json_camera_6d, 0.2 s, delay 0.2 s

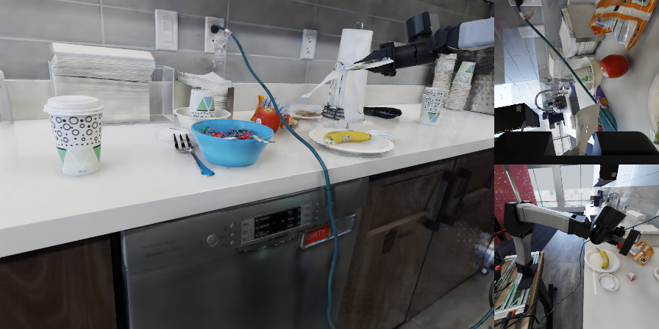R 285 -255 814, -98 13 16, 17 96 24, 8. Camera 234, 8 -93 -35
{"arm": {"position": [0.285, -0.255, 0.814], "rotation": [0.123, -0.265, 0.956, 0.167, 0.955, 0.244], "gripper": 0.008}}

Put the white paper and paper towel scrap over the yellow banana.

{"arm": {"position": [0.299, -0.270, 0.825], "rotation": [-0.011, -0.329, 0.944, 0.137, 0.935, 0.327], "gripper": 0.000}}
